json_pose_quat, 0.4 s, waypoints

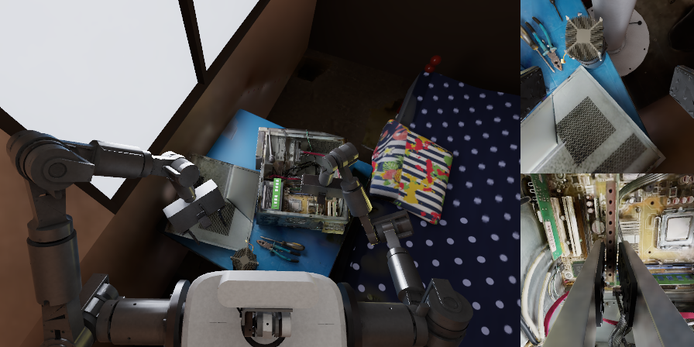R 459 -241 132, -2 -8 -100, 16 98 -9, 9. L 265 168 333, -33 -24 -91, -60 80 0, 94. Camera 7 20 1339, 42 -1 -91, 1 -100 2
{"right": {"position": [0.459, -0.241, 0.132], "rotation": [0.008, -0.080, -0.996, 0.043], "gripper": 0.009}, "left": {"position": [0.265, 0.168, 0.333], "rotation": [0.198, 0.309, -0.928, 0.065], "gripper": 0.094}}

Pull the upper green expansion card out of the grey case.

{"right": {"position": [0.471, -0.220, 0.179], "rotation": [0.034, -0.233, -0.963, -0.128], "gripper": 0.000}, "left": {"rotation": [0.198, 0.308, -0.928, 0.065]}}
